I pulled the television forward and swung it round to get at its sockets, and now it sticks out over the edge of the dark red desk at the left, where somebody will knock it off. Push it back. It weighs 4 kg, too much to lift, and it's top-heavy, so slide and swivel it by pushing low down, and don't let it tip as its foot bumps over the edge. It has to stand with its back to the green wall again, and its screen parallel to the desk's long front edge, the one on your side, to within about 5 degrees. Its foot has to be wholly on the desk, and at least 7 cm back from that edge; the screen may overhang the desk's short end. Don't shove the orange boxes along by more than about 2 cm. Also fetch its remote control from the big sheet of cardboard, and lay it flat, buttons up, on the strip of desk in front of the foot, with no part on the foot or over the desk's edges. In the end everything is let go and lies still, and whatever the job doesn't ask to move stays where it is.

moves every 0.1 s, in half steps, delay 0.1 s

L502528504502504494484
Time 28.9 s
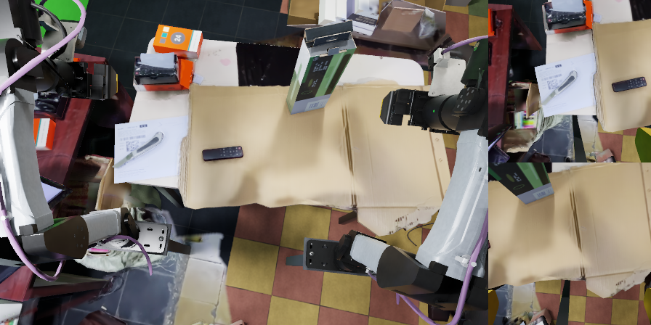C572 R585648323504590543599502488093 L421647340503589545600501491093

L504554508503510490484
L505576510507514484483
L505568516515516483491
L507558524523520483495
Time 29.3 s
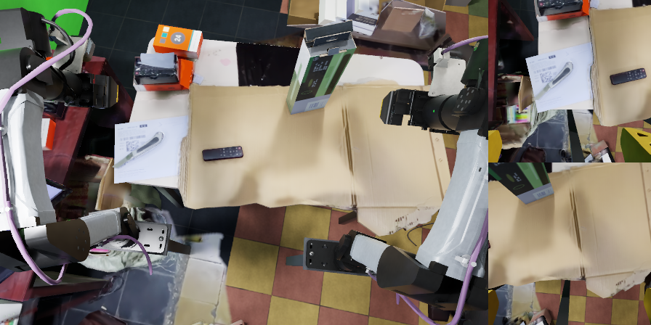C572 R585648323504590543599502488093 L421660339509591539599495489072

L510526525523518487500
L506528526523518489484
L501536524523518489484
L497560516521518487492
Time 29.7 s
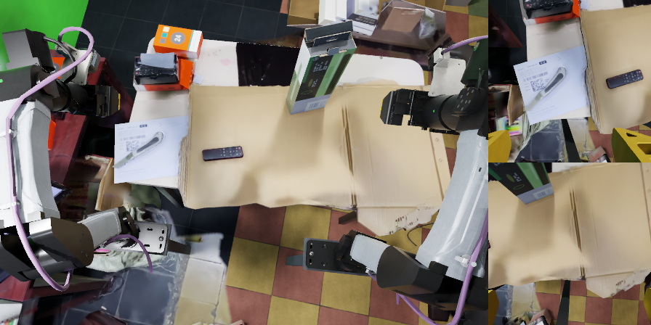C572 R585648323504590543599502488093 L420670341517589542598490483058

L501538514519514491500
L499532516522516493484
L495534518524516493484
L487556511521516491492
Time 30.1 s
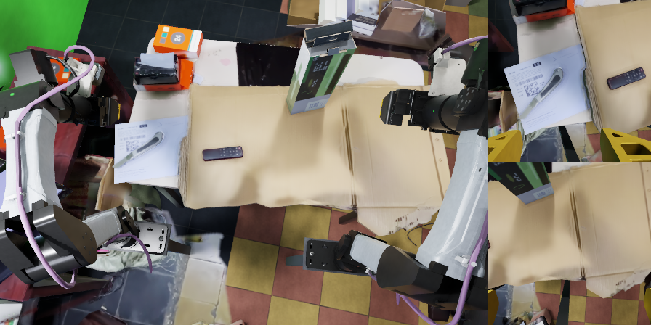C572 R585648323504590543599502488093 L419682341523587544597485479043

L493536510518514493500
L493538510520516493485
L491546511520516493485
L484572501515514491492
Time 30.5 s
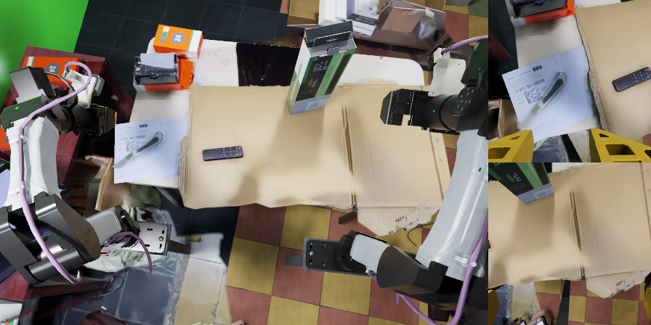C572 R585648323504590543599502488093 L416690341526584547595485474028

L492550502512514493500
L490544505516514495485
L486546503520514497486
L481568489518512495493
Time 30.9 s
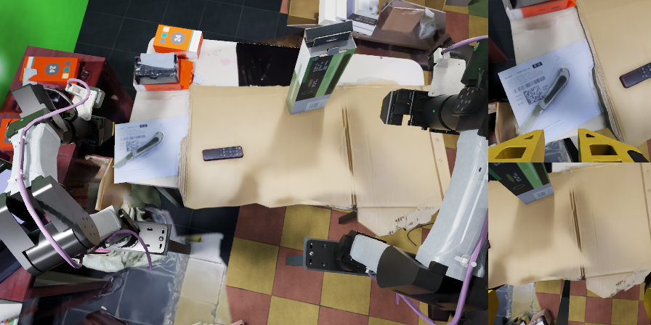C572 R585648323504590543599502488093 L412701339529582548594483471014

L490550493514512495500
L488544495518512497500
L484544495522512499500
L481562481522512497500
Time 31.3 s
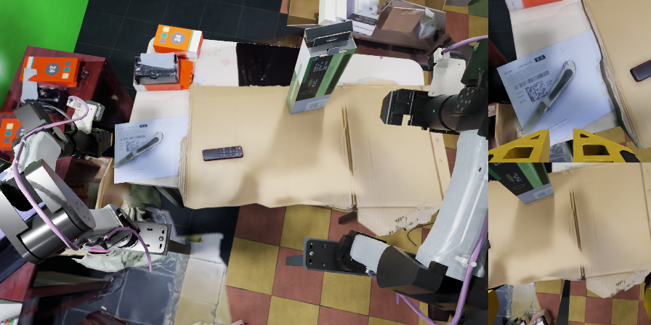C572 R585648323504590543599502488093 L408711336531581550593484468011

L491544487518512495500
L489540489520512499500
L485542487524510503500
L482558471524508501500
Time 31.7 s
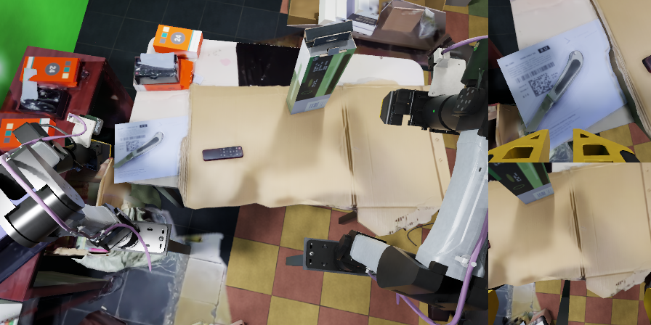C572 R585648323504590543599502488093 L405721332532578553593485466011

L491542479520508499500
L487536483524508505500
L481536481529508508500
L480552467527504508500
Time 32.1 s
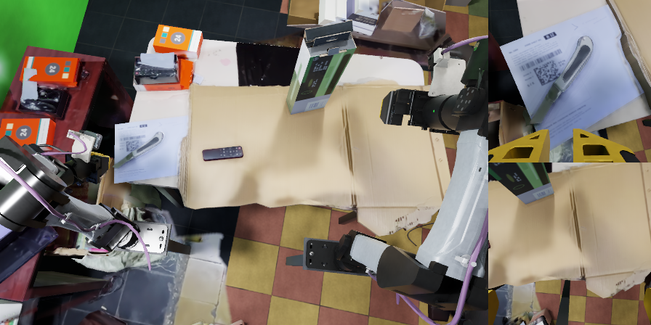C572 R585648323504590543599502488093 L401731326530576558593489466011

L489536479522506505500
L485532481525504510500
L475532480529502516500
L472546464529498516500
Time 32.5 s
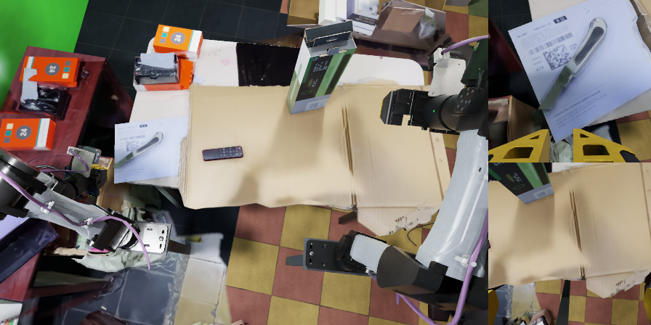C572 R585648323504590543599502488093 L396739320525573564594496467011

L470548462529496522500
L462544466532496528500
L462534474530498530500
L454530475528496534500
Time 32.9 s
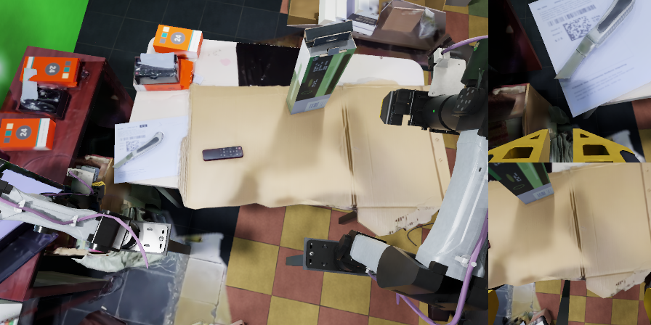C572 R585648323504590543599502488093 L390749312514569571596506474011

L444528473526494538500
L447524479524494535500
L442522478520492537500
L440522474520492539500
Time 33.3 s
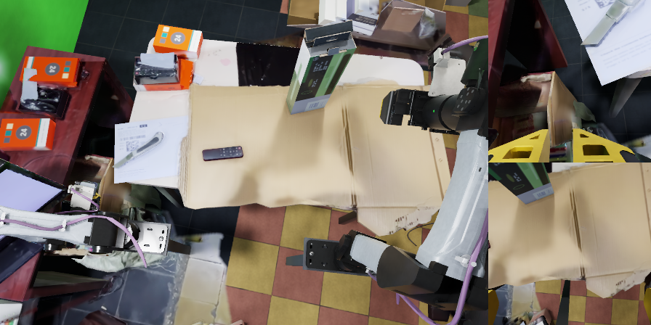C572 R585648323504590543599502488093 L382756305498565576596523482011

L450516477518492531500
L446516471516490533500
L444512471514490537500
L456510477514492529500
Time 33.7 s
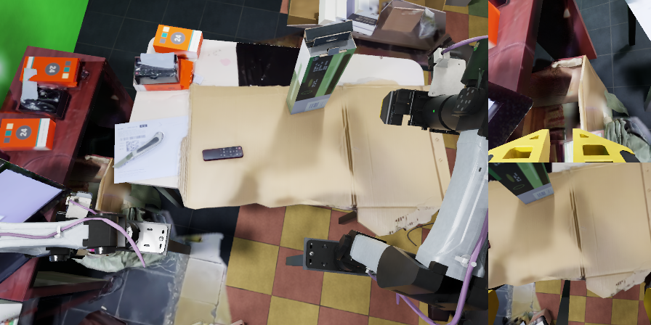C572 R585648323504590543599502488093 L371762298479560577590543491011

L452508469514490531500
L444506465512490535500
L454504469512490529500
L454500469512492529500
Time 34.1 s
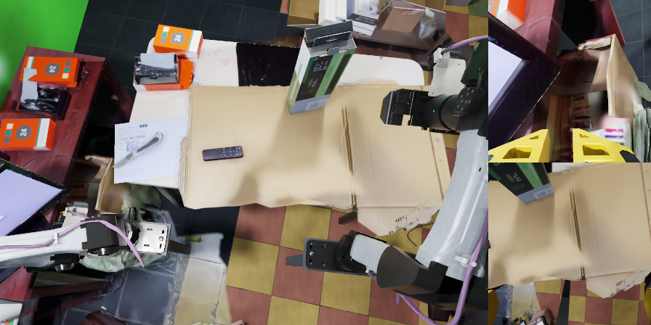C572 R585648323504590543599502488093 L363765292465556575584555498011

L458496473512494529500
L464496476512494525500
L473494480509496521500
L479490485509498517500
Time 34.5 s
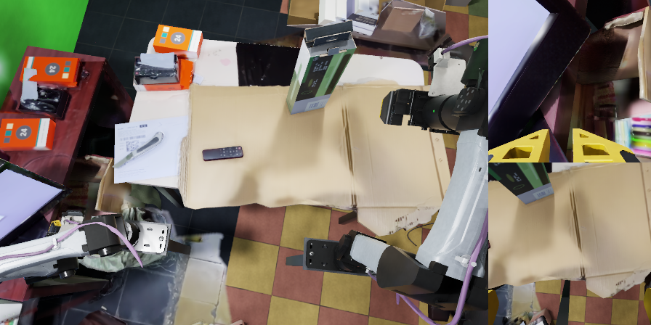C572 R585648323504590543599502488093 L356766285453550572575566503011

L481490489511500515500
L488492493511500511500
L494494496511500509500
L496496498510500507500
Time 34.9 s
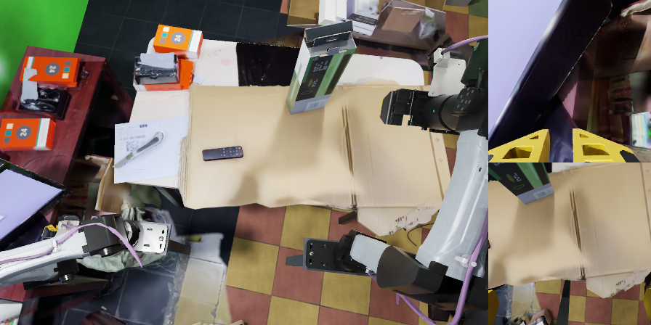C572 R585648323504590543599502488093 L351765281447547571569572504011

L498496498510500507500
L498496498512500505500
L498496498512500503500
L498496500512502503500
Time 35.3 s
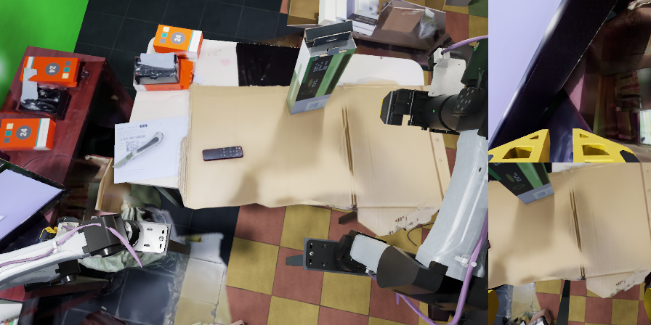C572 R585648323504590543599502488093 L350765280444545570566575505011

L504496504512502501500
L508498507512502499500
L511498509512502497500
L511498511512502497500
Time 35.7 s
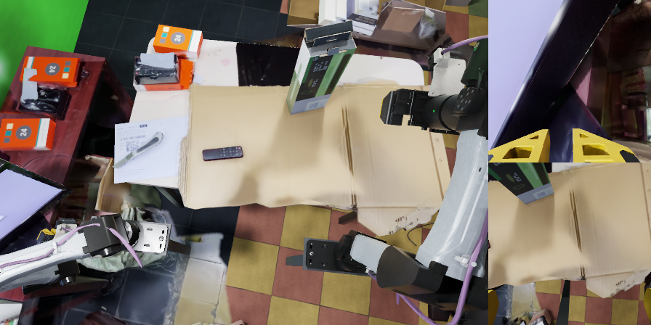C572 R585648323504590543599502488093 L348765279443543569564577505011

L511498509512502497500
L511500509512502497500
L509500509512502497500
L506498506508502498500
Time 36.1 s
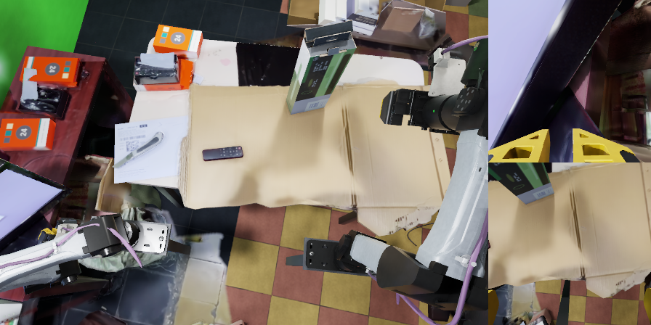C572 R585648323504590543599502488093 L349765279443542571565576507011

L502496502
hold
hold
hold
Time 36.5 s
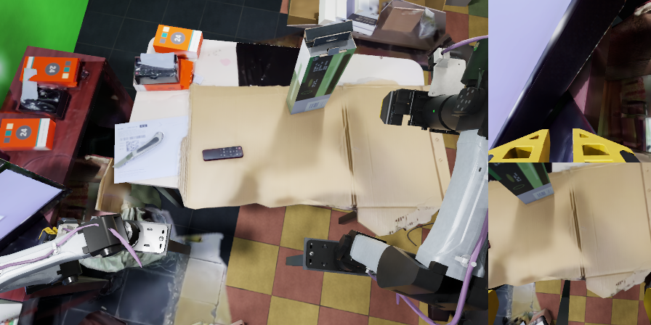C572 R585648323504590543599502488093 L350765280444540572565576508011

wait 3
L474504506496496500500
L451510511494494500500
L437512524494492500500
L434516534494492502500
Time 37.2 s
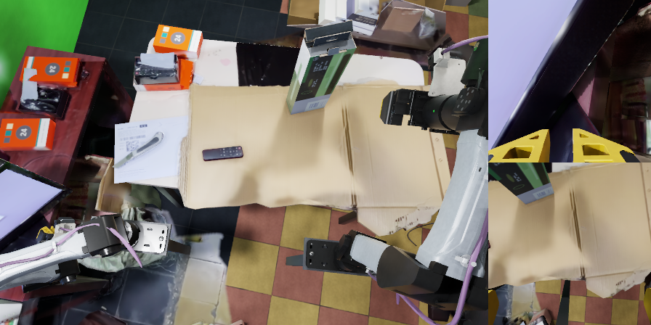C572 R585648323504590543599502488093 L346765281444540572565576509011

L447514543496492502500
L453512545500494502500
L446500533493492510500
L437492518487490519500
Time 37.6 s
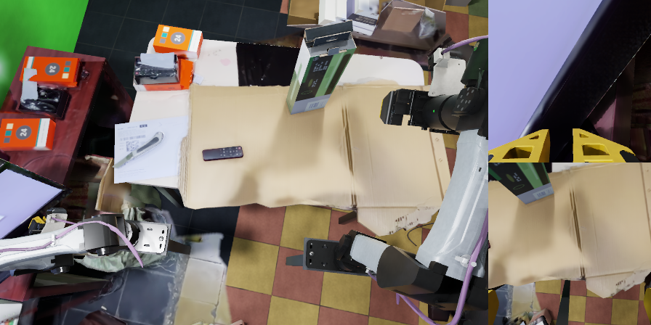C572 R585648323504590543599502488093 L339766289445539574565576508011

L435492514481484519500
L423490523475482522500
L412482534472482526500
L404472540472482530500
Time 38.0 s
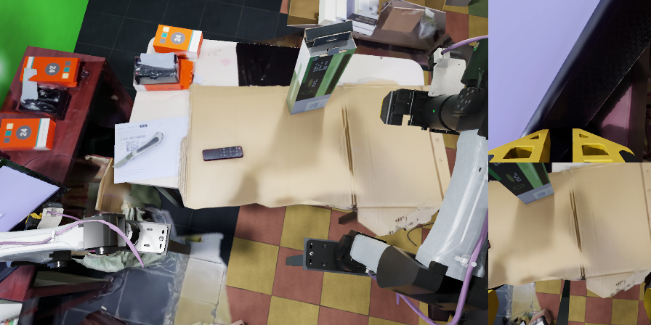C572 R585648323504590543599502488093 L335768292443544569565575506010

L398460540474482534500
L388448539476482538500
L380436539479482541500
L500500500500500500500
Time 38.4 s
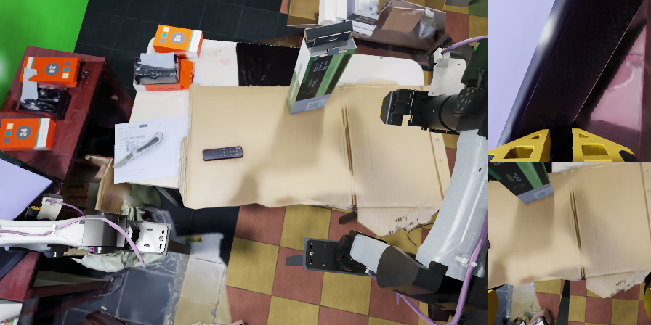C572 R585648323504590543599502488093 L332771296441550564566575501010

L500500500500500500500
L496496498498500506500
L497496508494502506500
L498496506494500506500
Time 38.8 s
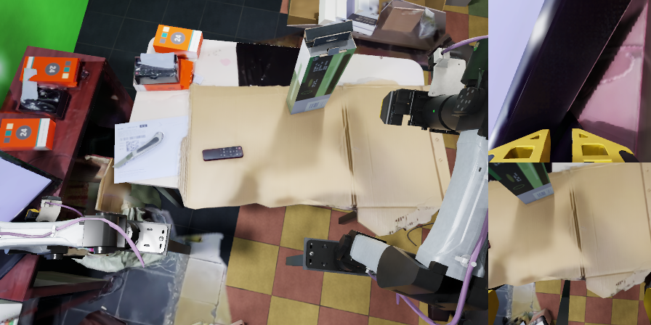C572 R585648323504590543599502488093 L333772295442551564568574503010

L498496504494500506500
L496496502494500506500
L496488502495500508500
L496480502495500508500
L492472502497500508500
L490468501497500510500
L478460503495500516500
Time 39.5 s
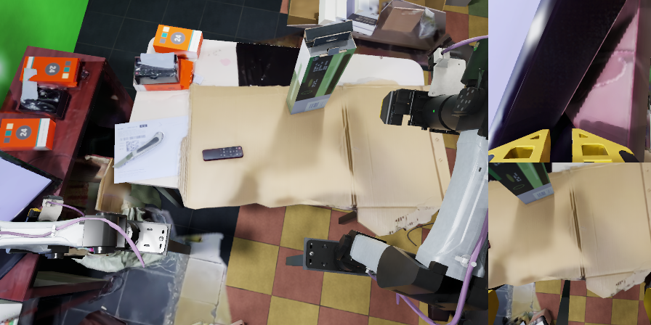C572 R585648323504590543599502488093 L334772296443552564569573502010

L468456504495500520500
L464452506495502522500
L462450504495502524500
L460448504498502526500
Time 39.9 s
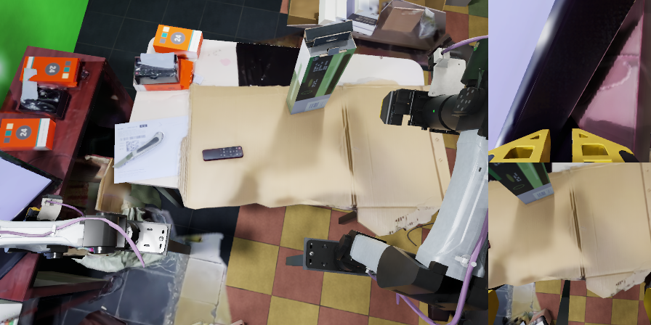C572 R585648323504590543599502488093 L333770296443551564567574502010

L458448507498502528500
L462452506498502526500
L462450508498502526500
L461446510498502526500
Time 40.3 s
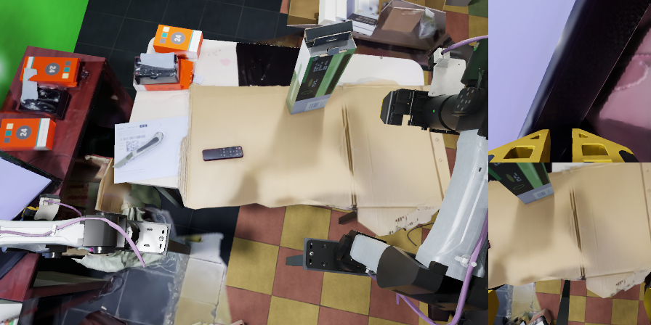C572 R585648323504590543599502488093 L332768296441548565564577501010

L457444511498502528500
L455440511498502530500
L449434513498504534500
L445428513498504538500
L443426516498504538500
L437424520496502540500
L431422524495502542500
L424418529493500545500
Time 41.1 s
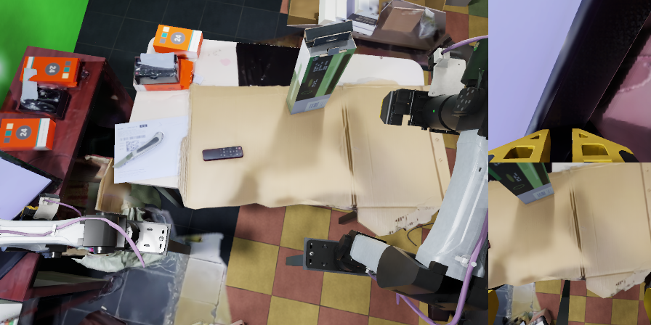C572 R585648323504590543599502488093 L331768297441548565563577501010

L420416531493500547500
L422414529495500546500
L418412529495500546500
L412410532495498546500
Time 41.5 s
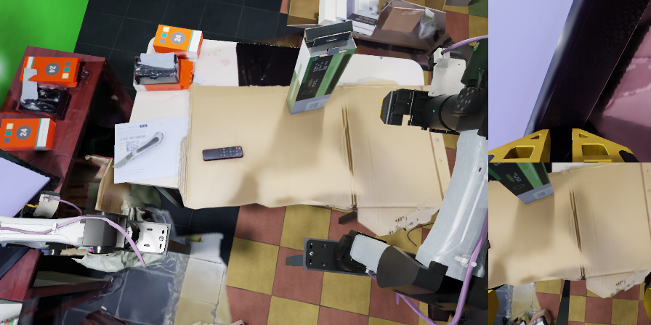C572 R585648323504590543599502488093 L330768298439549563562578499010

L408410534495498548500
L404406536495498548500
L406406532497498548500
L404406532497496546500
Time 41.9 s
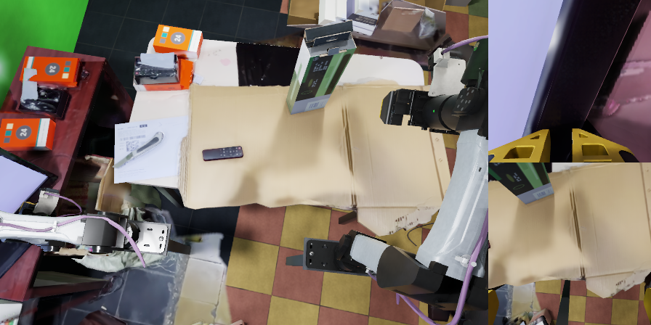C572 R585648323504590543599502488093 L329768300438550560561579496010

L402406532497494546500
L398406534497494546500
L400404532499494544500
L400406530499492544500
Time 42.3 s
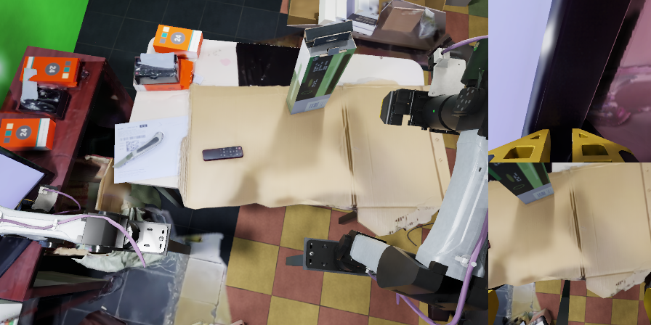C572 R585648323504590543599502488093 L327768302436551558559581494010

L401406526499490542500
L399406526499490542500
L397406526499490542500
L399406524499490542500
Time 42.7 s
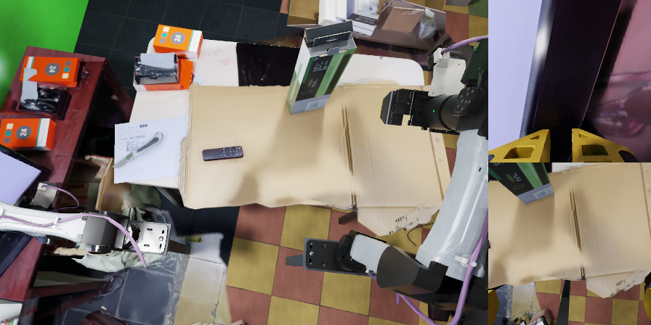C572 R585648323504590543599502488093 L325769304435552556558581492010

L403404522501490542500
L409402518503490542500
L411402516505492542500
L411400516505492542500
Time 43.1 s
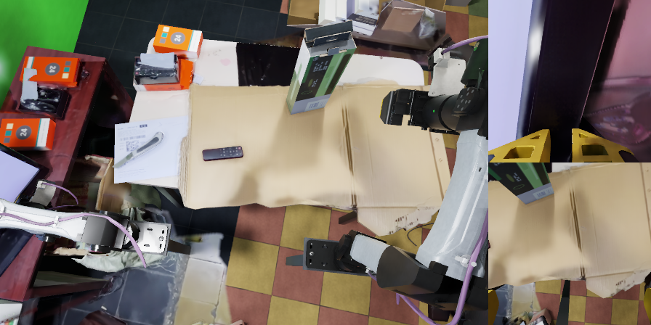C572 R585648323504590543599502488093 L324769305435553554558581491010

L411400516505492542500
L411400516505492542500
L411402516505492542500
L411402516505492542500
L397396522503488542500
L397396522503488542500
L399396522505490542500
L403394520505490544500
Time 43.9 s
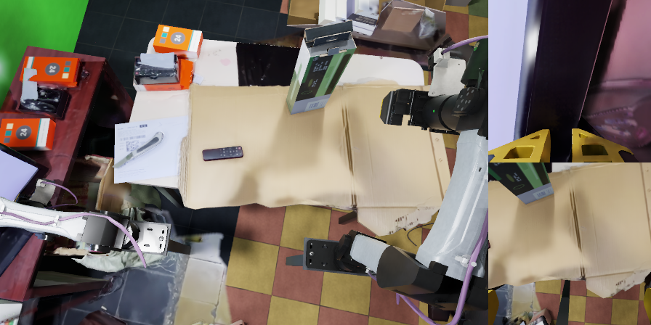C572 R585648323504590543599502488093 L323770306434553553558581491010

L393390525505488546500
L393390525505488546500
L395388525505488546500
L401388518507490546500
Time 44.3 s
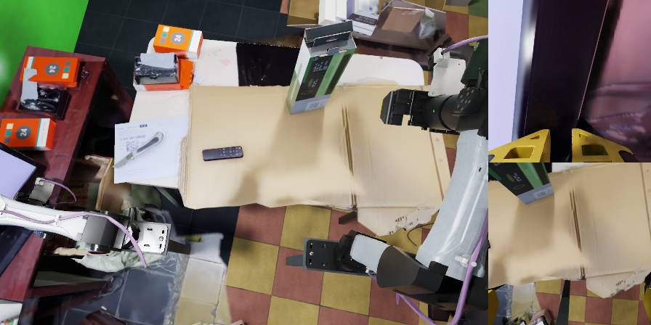C572 R585648323504590543599502488093 L321770307433554551558581490010

L405388516507490544500
L407388516507492544500
L407388516507492544500
L407388516507492544500
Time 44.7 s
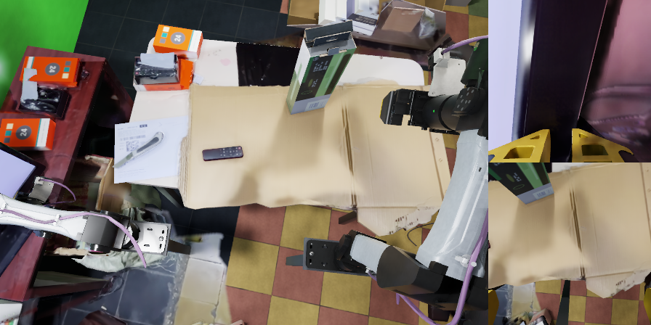C572 R585648323504590543599502488093 L321770307433554551558581490010

L407388516507492546500
L407388516507492546500
L407388516507492546500
L407388516507492546500
L407388516507492546500
L407388516507492546500
L500500500500500500500
hold
L496496500
L494494500
L494492500
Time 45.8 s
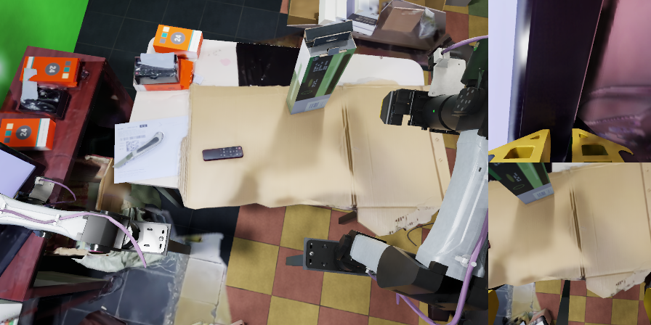C572 R585648323504590543599502488093 L321770307434555551559580490010

L492492502
L492492502
L496476500498500502500
L498462498496498500500
L490448501498498502500
L470434504500498508500
L454434507505498514500
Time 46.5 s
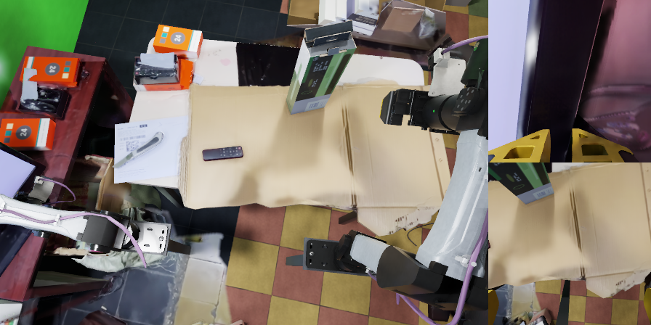C572 R585648323504590543599502488093 L322767307435556551560579490010

L450440507507500514500
L438432510509498519500
L427422515512498525500
L415418519512494527500
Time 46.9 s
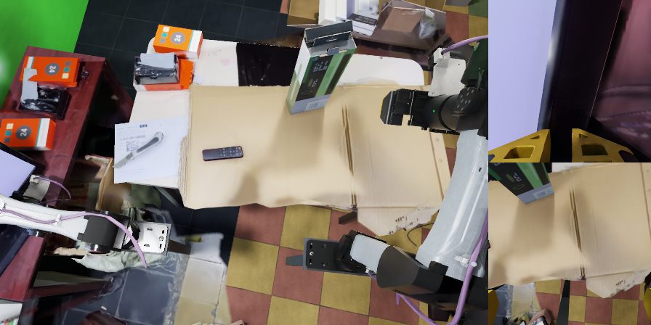C572 R585648323504590543599502488093 L321766307436557551562578490010

L403414524510492531500
L393412525506486534500
L385410527504482538500
L391408525504484540500
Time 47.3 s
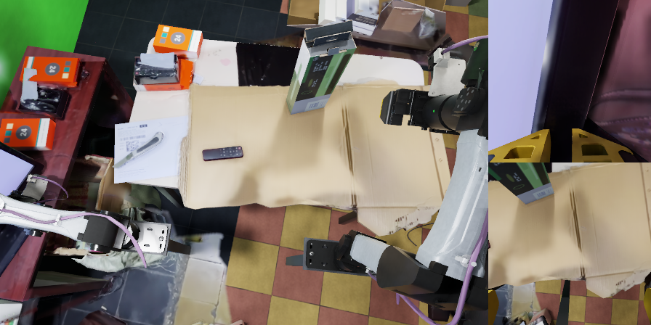C572 R585648323504590543599502488093 L320767308437559551564576492010

L389406525503482542500
L387406523501480542500
L391404521503482542500
L387404521503482544500
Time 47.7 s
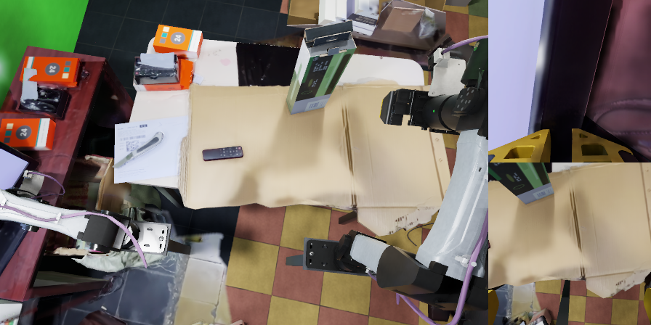C572 R585648323504590543599502488093 L316767310435560547565576492010

L395404517505484544500
L389404519503482544500
L395402517505484544500
L389402517503480544500
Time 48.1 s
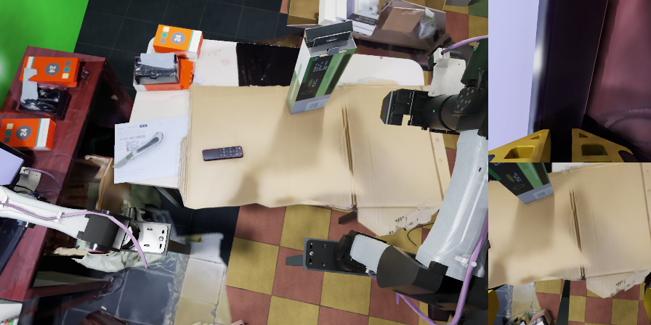C572 R585648323504590543599502488093 L313767311434561544564576492010

L385404517503478544500
L391404515503480544500
L385404515503478544500
L385404513503478544500
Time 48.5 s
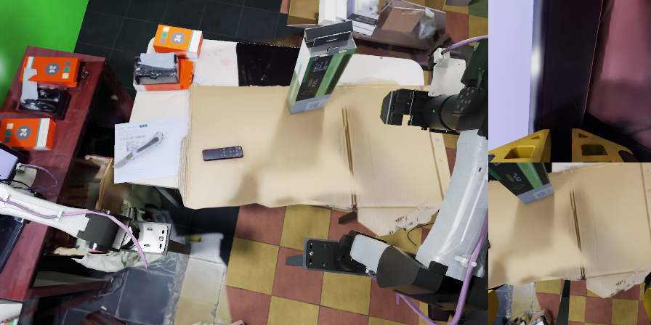C572 R585648323504590543599502488093 L309767313432561540564576492009

L392406511505480544500
L400406508507482544500
L402410506505480544500
L400410506505480544500
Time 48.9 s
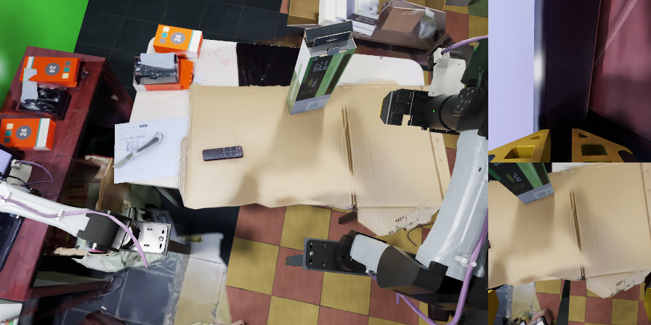C572 R585648323504590543599502488093 L306766314430561537563577493009

L396410506503478544500
L400410504505480544500
L402412502505480542500
L402412504505480542500
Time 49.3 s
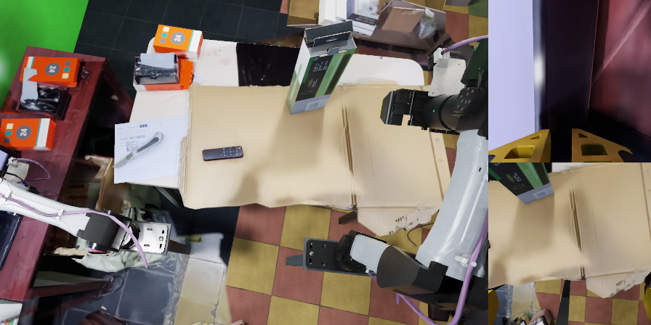C572 R585648323504590543599502488093 L303766315428561534562578493009

L402414504505478542500
L406414504505480542500
L414414501506482540500
L418414501508484540500
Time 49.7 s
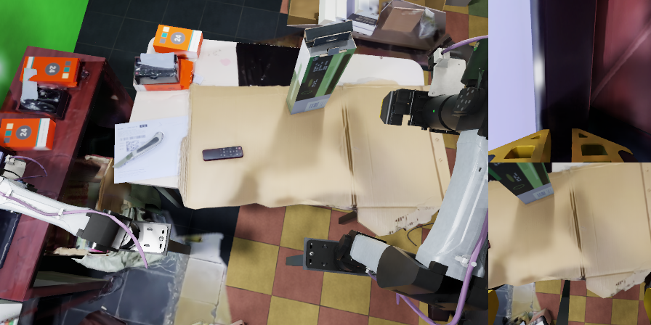C572 R585648323504590543599502488093 L300766316427561531562578493009

L422416501508486540500
L422416501508486540500
L422416501508486540500
L422416501508486540500
L422416501508486540500
L422416501508486540500
L450428499506488534500
L478440497506490528500
L504452494503492522500
L532456494503496516500
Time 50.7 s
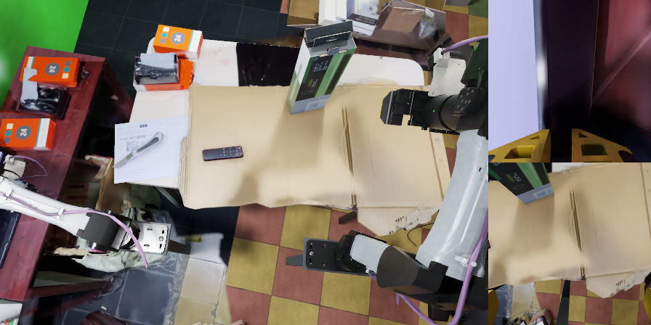C572 R585648323504590543599502488093 L301765316425559530560580493009

L554462499500500506500
L547452509502502506500
L537428522504508508500
L534414530504512508500
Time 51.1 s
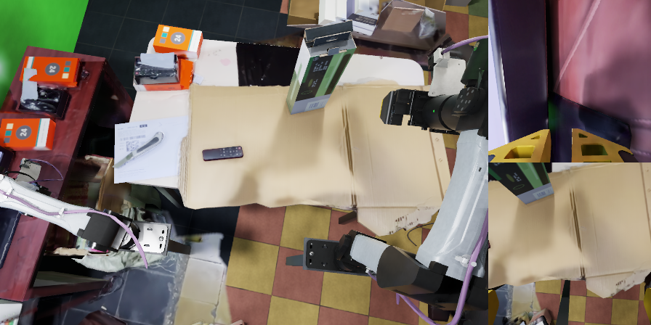C572 R585648323504590543599502488093 L314767314430564530565575490009

L540410534506514504500
L545414541506518502500
L557428545504520496500
L565442540500520492500
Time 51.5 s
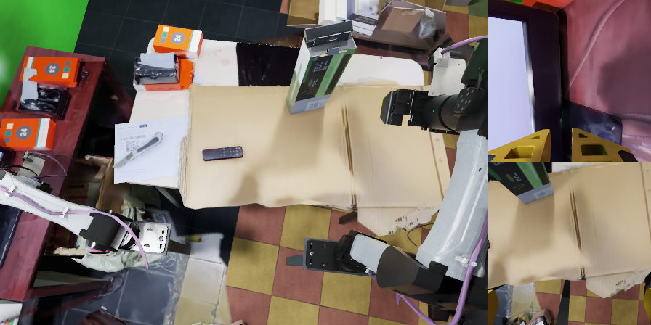C572 R585648323504590543599502488093 L322756318433564537565575487009

L571454544497522488500
L573460548497522486500
L569466548497520486500
L569474552497520486500
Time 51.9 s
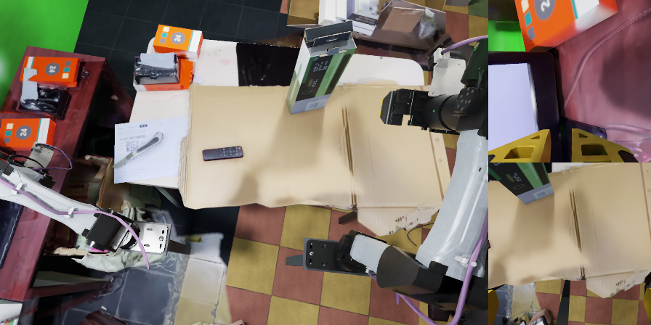C572 R585648323504590543599502488093 L334749326443569544568570478009

L570482556497518484500
L568486556495518484500
L570490556495516484509
L568492556495514484509
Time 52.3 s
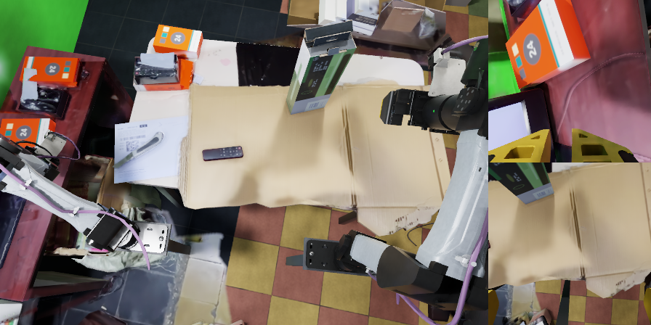C572 R585648323504590543599502488093 L344748336453574549569565468013

L566492558495512484505
L566490558495512486508
L560486560495512488507
L554480561497510490500
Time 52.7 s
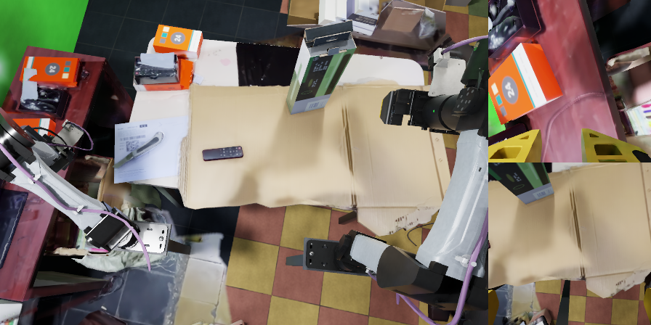C572 R585648323504590543599502488093 L356749344465579550571557459023

L554480559495510490508
L558480557494510492508
L559480554494510492505
L563480548492508493509
